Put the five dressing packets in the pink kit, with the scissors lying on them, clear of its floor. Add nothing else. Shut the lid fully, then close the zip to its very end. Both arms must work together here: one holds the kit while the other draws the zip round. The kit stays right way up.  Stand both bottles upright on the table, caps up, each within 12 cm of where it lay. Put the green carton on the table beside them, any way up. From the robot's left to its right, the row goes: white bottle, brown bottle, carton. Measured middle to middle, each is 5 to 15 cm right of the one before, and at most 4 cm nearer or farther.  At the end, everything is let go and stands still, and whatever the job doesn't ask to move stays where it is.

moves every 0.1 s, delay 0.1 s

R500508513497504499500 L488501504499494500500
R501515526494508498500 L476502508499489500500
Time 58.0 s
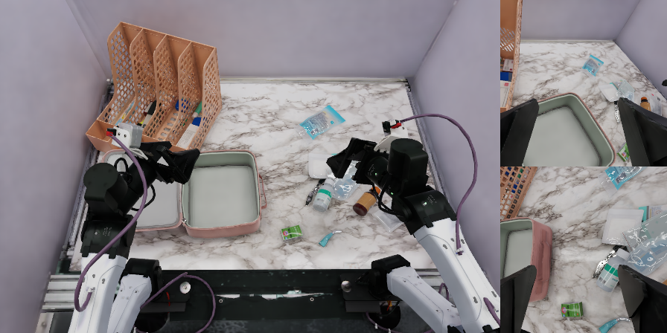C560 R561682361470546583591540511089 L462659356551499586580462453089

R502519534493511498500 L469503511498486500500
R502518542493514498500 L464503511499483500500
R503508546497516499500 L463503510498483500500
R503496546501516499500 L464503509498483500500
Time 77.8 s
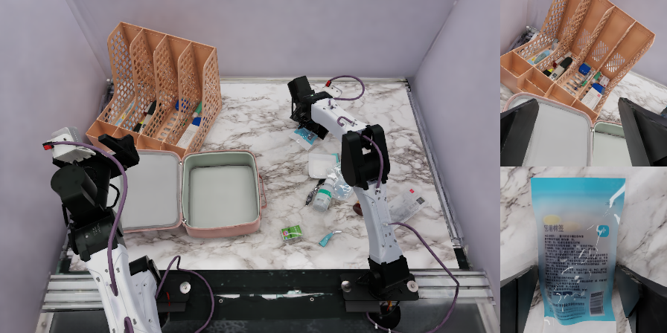C560 R557738430542577548576500435081 L420663361487506599591460514089

R500507498500500499488
R500507498499500500488
R499507497499499500488
R499508497499499500488
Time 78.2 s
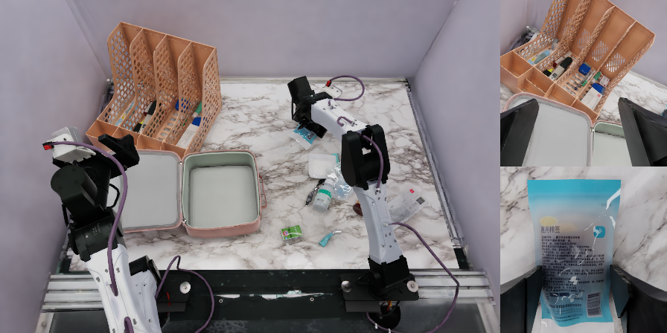C560 R557738430543576549575500434069 L420663361487506599591460514089

R499508497499499501488
R499508497498499500494
R499508497498499500494
R498496497498499500494
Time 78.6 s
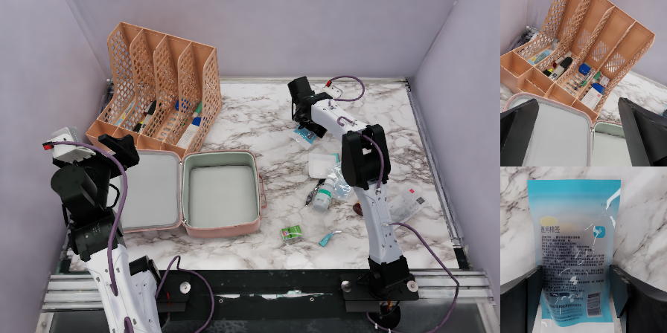C560 R558738430543576549575500434069 L420663361487506599591460514089

R498483497498499500504
R499473496
R498463497
R498466499
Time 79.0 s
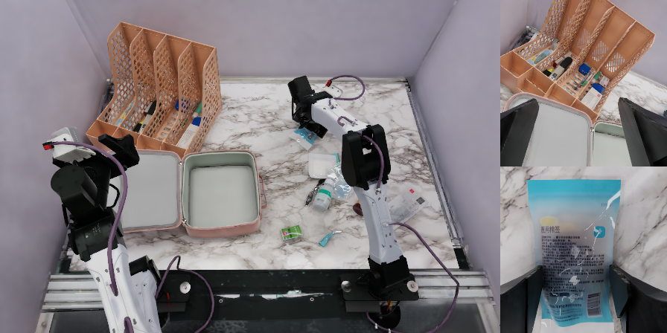C560 R558737429543577547576498435069 L420663361487506599591460514089

R498471500
R498479499
R498480499
R497480501
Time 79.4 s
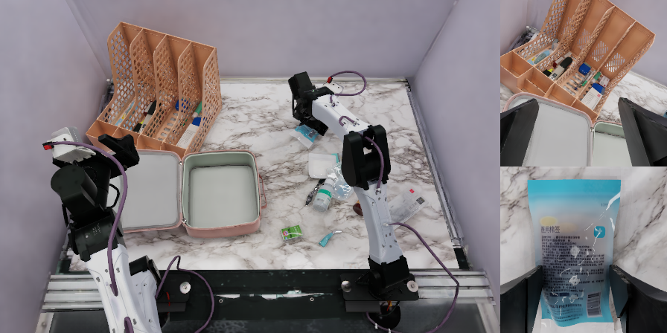C560 R558734429543577546576497435069 L420663361487506599591460514089

R497479502503500501500
R497480503503500502500
R497483503503500501500
R498485502
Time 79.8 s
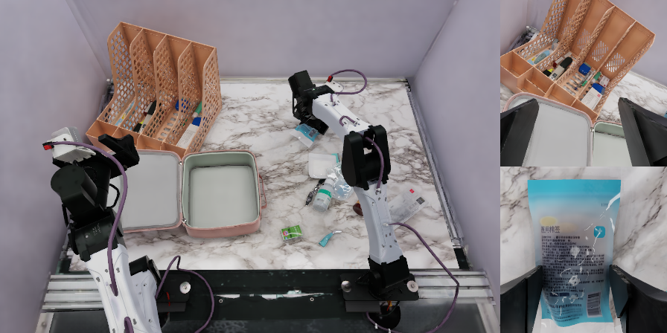C560 R558732429543577546576497435069 L420663361487506599591460514089

R498488501
R498490501
R499493501
R500497501
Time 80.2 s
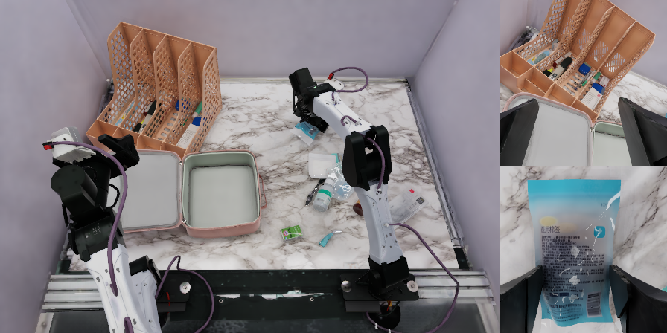C560 R558729429543577548576499435069 L420663361487506599591460514089

hold
R500502500
R500502500
R500502500
R500502500
R501502500
R501502500
R501502500
R500502500
R500502500
R501502500
R501502500
R492481493502497501500
R482461486505494502500
R473448477506491502500
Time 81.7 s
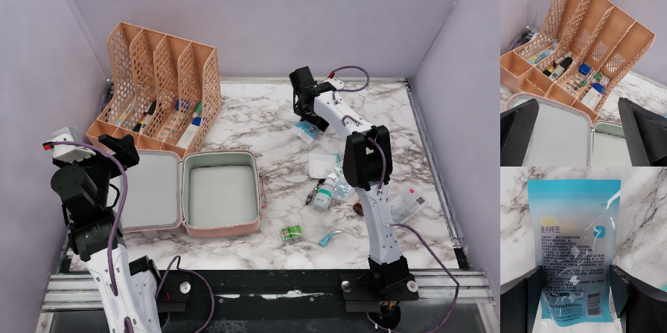C560 R557728428542577548576499435069 L420663361487506599591460514089

R465439472507488503500
R462450470504487502500
R466470467500487500500
R474491470496489498500
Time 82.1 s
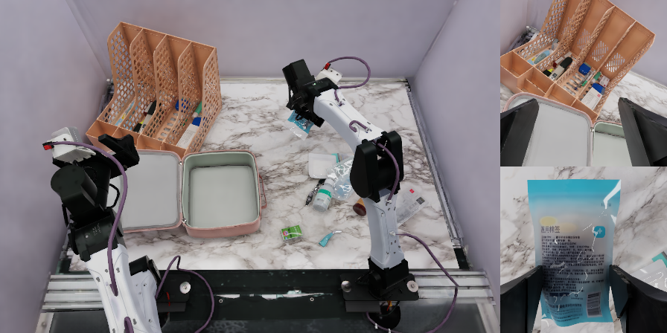C560 R545706421533572561582510444069 L420663361487506599591460514089

R476504466493488496500
R474503465492488495500
R476500467493488496500
R472497465495487497500
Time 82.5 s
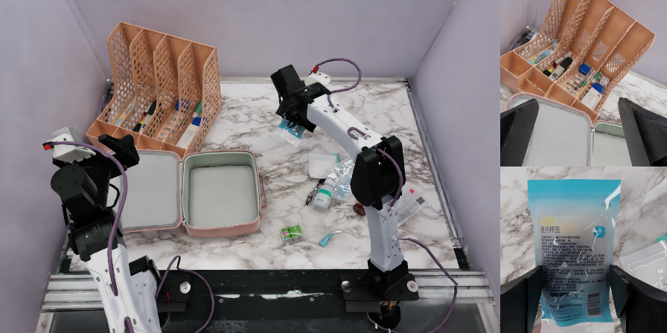C560 R537706413529574561587506451069 L420663361487506599591460514089

R472498464495487497500
R478502468495489497500
R474505469495488497500
R473510466495488496500
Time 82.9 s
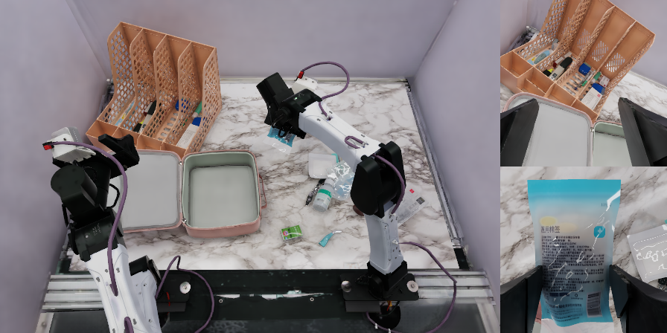C560 R528704404523574563592505460069 L420663361487506599591460514089

R476512468495488496500
R472511466496487497500
R471509467497487497500
R474507471498489498500
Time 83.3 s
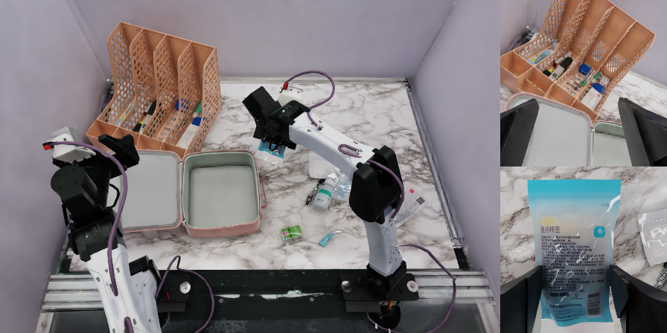C560 R519707394519576563595501470069 L420663361487506599591460514089

R470507471498488499500
R469508470498488498500
R473507473498489498500
R471507471498489499500
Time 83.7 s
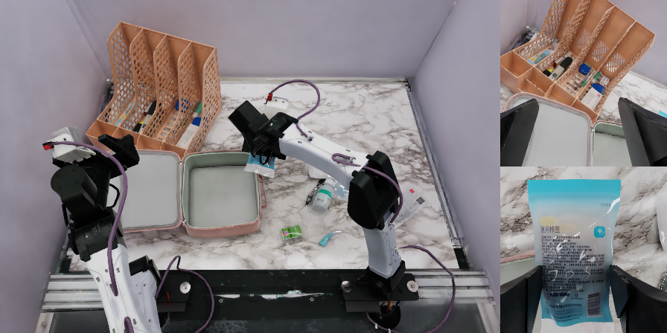C560 R510708386512576564598501481069 L420663361487506599591460514089

R471507470498488498500
R472508470498489498500
R470508468498488498500
R469508467498488498500
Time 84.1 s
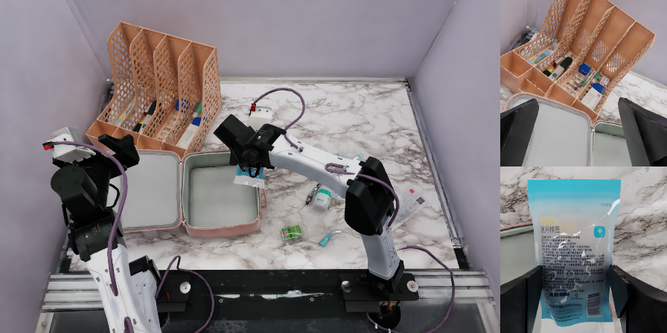C560 R500708377505576565600501491069 L420663361487506599591460514089

R470509469498488498500
R469513469498488498500
R468517469498488498500
R476517479499491498500
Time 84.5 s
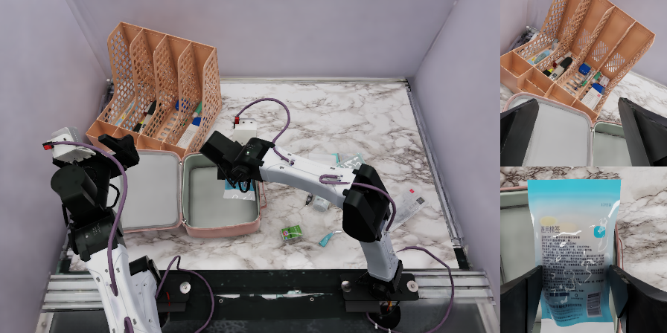C560 R492707367498576565600501502069 L420663361487506599591460514089

R480530485498493498500
R485544491498495497500
R491559495498496496500
R495568496497497495500
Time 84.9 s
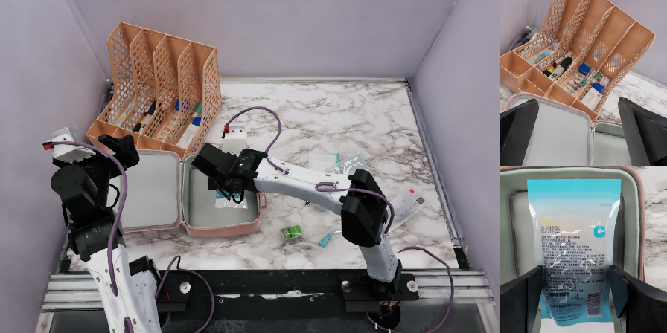C560 R487711363494575566600503506069 L420663361487506599591460514089

R496560498498497495500
R494550499498497497500
R493542499499497499500
R495539499499497498500
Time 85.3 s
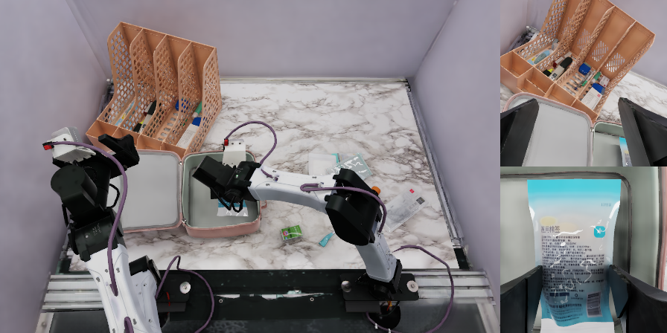C560 R487723363495576565600501506069 L420663361487506599591460514089

R497539498498497497500
R498538497498497496500
R500535496498497496500
R501533496497497496500
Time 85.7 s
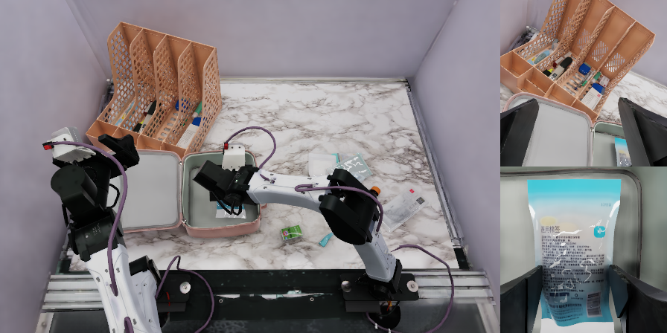C560 R486728363494575566600503506069 L420663361487506599591460514089

R501532496497497495500
R501532496497497495500
R502534496497497495500
R503531495497497495500
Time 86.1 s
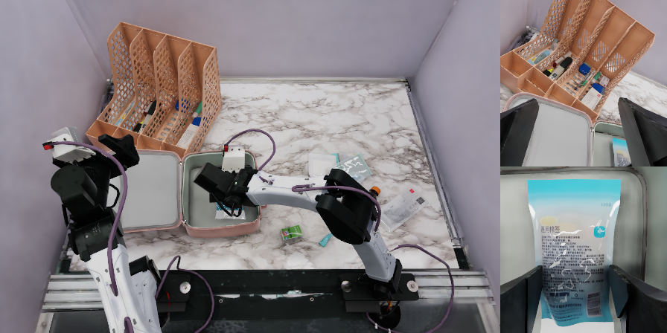C560 R485730364493575566600503506069 L420663361487506599591460514089

R503528495497497495500
R503525496497497495521
R503524495497497495521
R503525495497497494517
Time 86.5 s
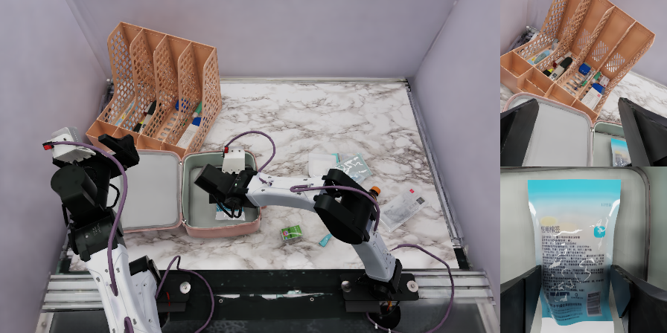C560 R485732364493575566600504506088 L420663361487506599591460514089

R504523495497497494500
R503516495497498496500
R501506497
R500502497
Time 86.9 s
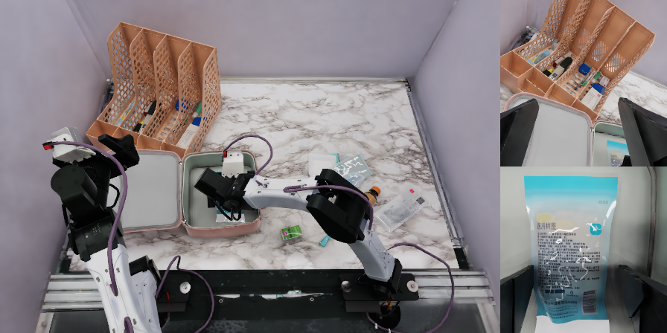C560 R486737363495576565600499508089 L420663361487506599591460514089

R500502497
R501501498
R501501498
R501501498
R501501498
R501501498
R501501498
R501501498
R501501498
R501501498
R501501498
R501501498
R501501498
R501501498
R501501499
R501501499
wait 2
R500478500501500501500
R499455500
R499434500502500503500
R498414503503500505500
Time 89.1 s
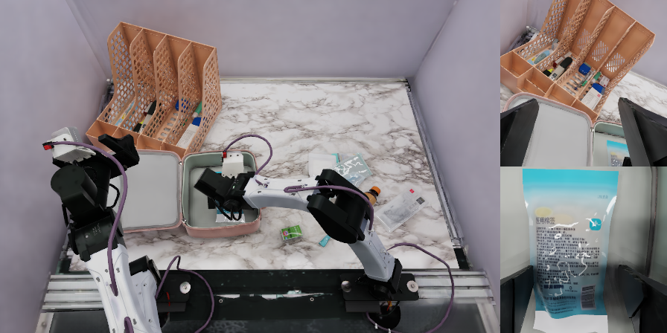C560 R487736360498580561599495510089 L420663361487506599591460514089

R495419509506502508500
R505421515507506510500
R518431517506509508500
R533445519504514507500
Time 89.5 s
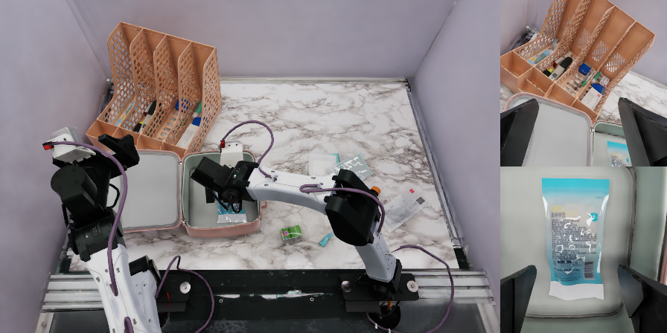C560 R488720359496580560599497511089 L420663361487506599591460514089

R540451524504518508500
R539457528505519510500
R543467527504520509500
R545477524503520507500
